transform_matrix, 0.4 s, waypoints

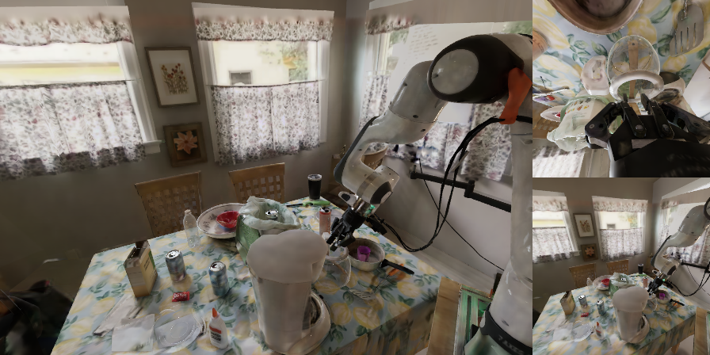R 471 -128 152, 40 40 -82, -72 70 0, 37. Camera 158 552 722, 63 -68 -36, -75 -66 -7
matrix: -0.574 -0.716 0.398 0.471 -0.592 0.698 0.403 -0.128 -0.566 -0.004 -0.824 0.152; gripper: 0.037

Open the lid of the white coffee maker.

matrix: -0.456 -0.787 0.416 0.427 -0.571 0.617 0.542 -0.139 -0.683 0.010 -0.731 0.232
